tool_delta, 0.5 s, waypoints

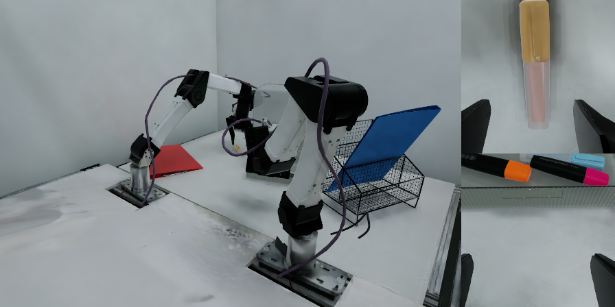R 133 404 896, 35 28 90, 93 0 -36, 83. L 43 458 1317, -11 92 38, 97 2 23, 58. Camera 516, 0 37 93, 100 0 0

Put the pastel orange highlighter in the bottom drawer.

R500500500500500500501 L493501521501500499501
